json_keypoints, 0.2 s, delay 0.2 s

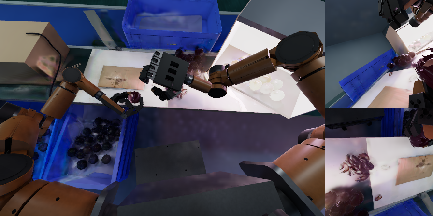R 533 74 207, 22 35 -91, -80 -47 -37, 35, tips -97 -78 145, -95 -112 145, -69 -128 147, -38 -90 42, -19 -109 35. L 539 166 85, 70 -70 -13, -68 -71 16, 44, tips -95 72 151, -111 132 146, -78 141 146, -36 90 43, -18 109 35. Base. Head 20 45. Camera 186 70 742, 37 -6 -93, -14 -99 1
{"right": {"points": [507.1, 31.5, 316.4, 555.0, 87.0, 217.5, 510.9, 60.8, 196.8], "thumb": [-97.5, -78.4, 144.6], "index": [-95.3, -112.2, 145.1], "middle": [-69.3, -128.3, 146.7], "ring": [-37.6, -90.5, 41.8], "little": [-18.7, -108.9, 35.1]}, "left": {"points": [455.0, 249.7, 100.9, 517.5, 142.8, 90.7, 561.0, 188.3, 80.3], "thumb": [-94.9, 72.2, 150.6], "index": [-110.9, 132.3, 146.3], "middle": [-78.5, 140.7, 146.2], "ring": [-36.3, 90.0, 43.4], "little": [-18.4, 109.1, 34.8]}, "base": [0.0, 0.0, 0.000], "head": [0.348, 0.787]}

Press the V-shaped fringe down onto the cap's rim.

{"right": {"points": [506.9, 31.4, 316.3, 554.6, 86.8, 217.2, 511.0, 60.9, 196.8], "thumb": [-97.8, -79.0, 144.0], "index": [-95.3, -112.2, 145.0], "ring": [-37.5, -90.5, 42.2], "little": [-18.7, -109.1, 35.4]}, "left": {"points": [443.7, 268.8, 105.8, 509.6, 165.0, 91.0, 550.2, 210.7, 80.3], "thumb": [-95.0, 72.1, 150.7], "index": [-110.6, 132.0, 146.5], "middle": [-78.6, 140.8, 145.8], "ring": [-36.5, 90.2, 43.1], "little": [-18.7, 109.4, 34.2]}, "head": [0.346, 0.784]}
